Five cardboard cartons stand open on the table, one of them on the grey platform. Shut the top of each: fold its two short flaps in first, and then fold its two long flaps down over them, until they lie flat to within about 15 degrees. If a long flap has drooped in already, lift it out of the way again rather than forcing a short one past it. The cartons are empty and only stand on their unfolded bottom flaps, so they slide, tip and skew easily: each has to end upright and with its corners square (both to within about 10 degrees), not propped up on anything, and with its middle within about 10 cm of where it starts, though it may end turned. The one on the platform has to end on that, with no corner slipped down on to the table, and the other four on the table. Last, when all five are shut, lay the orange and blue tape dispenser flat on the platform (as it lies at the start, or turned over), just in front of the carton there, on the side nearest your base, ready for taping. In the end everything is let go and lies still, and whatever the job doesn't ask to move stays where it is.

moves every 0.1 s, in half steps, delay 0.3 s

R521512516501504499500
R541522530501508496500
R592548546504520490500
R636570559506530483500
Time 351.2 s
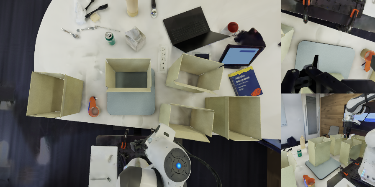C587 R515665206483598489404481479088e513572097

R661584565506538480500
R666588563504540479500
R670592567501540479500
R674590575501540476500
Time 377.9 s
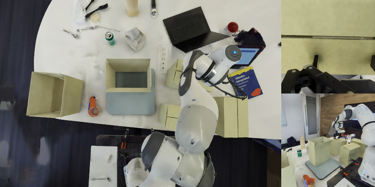C587 R598711304501600504402500521088e534600207

R298394448494490503500
R286406434493490504500
R291416424493490504500
R300430423494490503500
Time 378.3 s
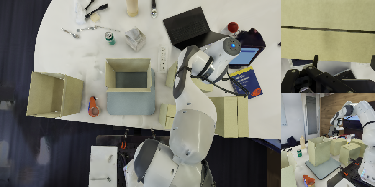C587 R581696305502600504401501515088e527591202

R303440426494490503500
R293460427496490501500
R282476430496488501500
R329488448497492500500
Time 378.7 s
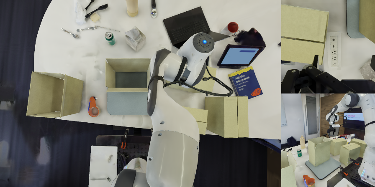C587 R548684298500600502400500506088e515576190

R383494468
R450496485
R494498494
R511498500
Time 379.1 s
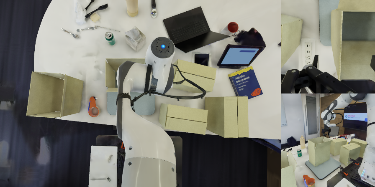C587 R517681291499600500400499498088e509570181

R513496501
R511496503
R508496503
R506496503
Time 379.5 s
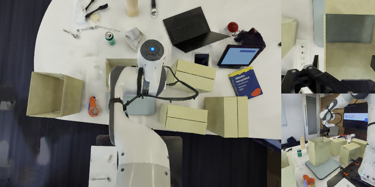C587 R515681290499600500400499498088e508569179

hold
hold
hold
hold
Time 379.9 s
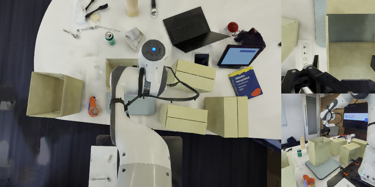C587 R517681290500600500400500500088e508569179

hold
R510522507500496492500
R518544513499496484500
R506582508500496475500
R486618500500498469500
R439602499500498477500
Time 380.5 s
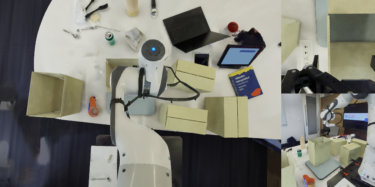C587 R519682290505600500400505499088e507570181

R401570500499500487500
R394554505500500508500
R401552506500500523500
R417568507499502530500
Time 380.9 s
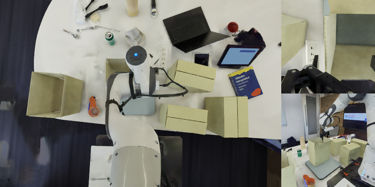C587 R512695290515599500401515499088e504572184

R428586504499500530500
R417534504499498527500
R398474503499498524500
R390394506500498525500
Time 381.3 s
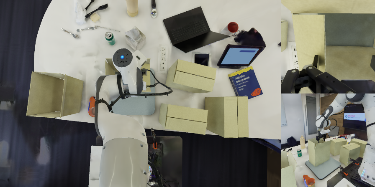C587 R498702290506600500400506500088e501574187

R390336506499496530500
R361366498496498530500
R330418492496496530500
R376514481496496521500
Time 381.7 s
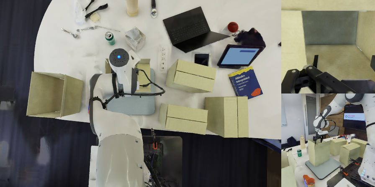C587 R484695292495600501400495500088e500574186

R436588473493498513500
R531602483494500506500
R598590496496502501500
R619576505499500487500
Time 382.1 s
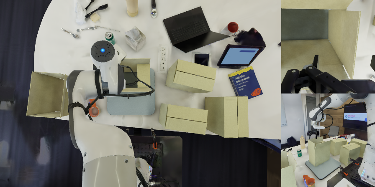C587 R465688289485599501401485498088e500572183

R616566508500500477500
R569574507501496473500
R528586506500496475500
R497536503501498484500
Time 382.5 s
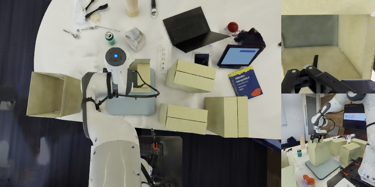C587 R481698289490600500400490500088e500574187

R486482503503500494500
R503426463492500497500
R522390421480500497500
R531374364460500497500
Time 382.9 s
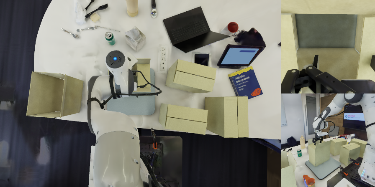C587 R484704289500600500400500498088e500575188

R526370326446500497500
R518420303450500499500
R511470299458500500500
R503542384475500500500
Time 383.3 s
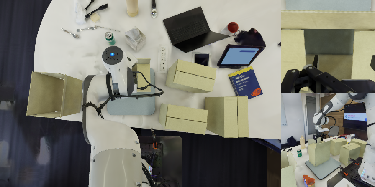C587 R487688276501599485400501499088e501570180

R494590472487500501500
R490572544
R486542585
R486526605503500503500
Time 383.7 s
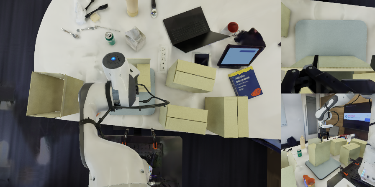C587 R489686257502595470400502499088e503566173

R488522615510500504500
R488540606518500504500
R490560598525498506500
R490578583540498506500
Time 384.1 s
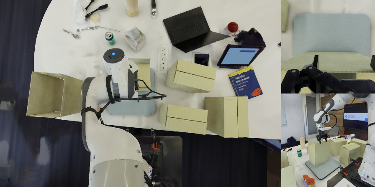C587 R488691268503596472400503499088e501570180

R493584569552498507500
R494564554535498504500
R494540540514498503500
R506480568510498501500
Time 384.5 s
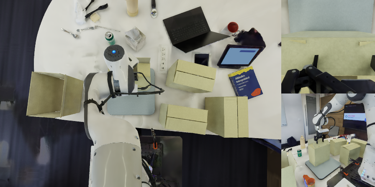C587 R487700284501600493400501500088e500573185

R517434602517498503500
R529390616537498503500
R537362610554496503500
R523386636558496501500
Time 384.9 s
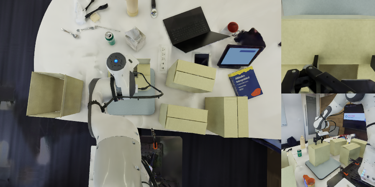C587 R487700291500600503400500500088e500574186

R506418658555494501500
R499498617535494498500
R499566578518494499500
R501600499506496497500
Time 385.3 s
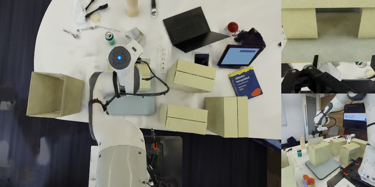C587 R491680312499595532400498501088e501573185

R506600438
R505574404486496497500
R504546385473496499500
R504546397453496499500
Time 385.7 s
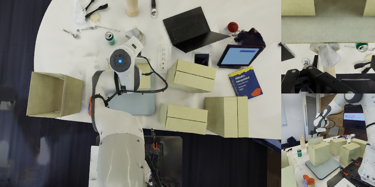C587 R491689317499592539400499500088e500575189

R504558405436498499500
R501562442436496499500
R497562483445496502500
R493550513469496503500
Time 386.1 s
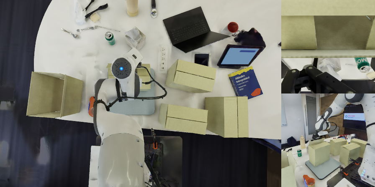C587 R492698302500598521400500500088e500575189

R490542524487496504500
R492506520494498506500
R493468513494500506500
R467446504494490506500
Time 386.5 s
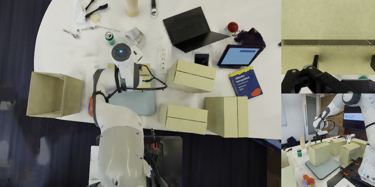C587 R493704299503600502400503500088e500578193

R441436494494480506500
R429456486497476506500
R432478483496474504500
R456496485496480501500
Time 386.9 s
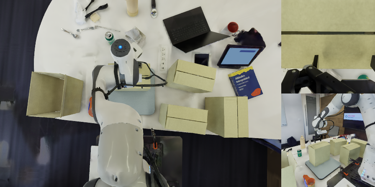C587 R491699301502600502400502498088e499579193

R480506486496486501500
R496506487494492500500
R500506489494494500500
R501506490494494500500
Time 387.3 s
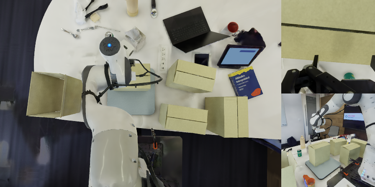C587 R482695300500600503401501489088e498578191

R501506490494494500500
R500506492496496501500
R501504496
hold
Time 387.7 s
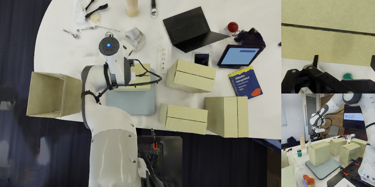C587 R482695300501600502401501488088e498578191

hold
hold
R496502501
R496502501
